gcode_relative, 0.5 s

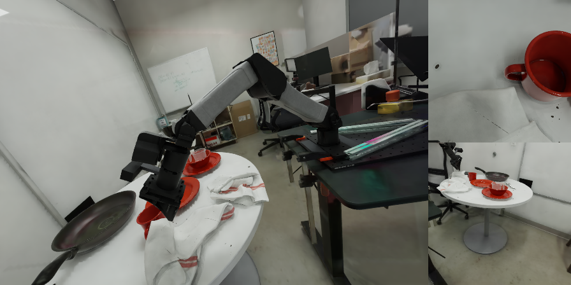R 531 258 116, 64 8 -77, 14 -99 1, 30. Camera 280 567 391, 22 -93 -30, -94 -12 -30

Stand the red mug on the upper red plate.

G91 G1 X0.8 Y-1.2 Z0.2 A-0.1 B-0.1 C-0.1 S29.5
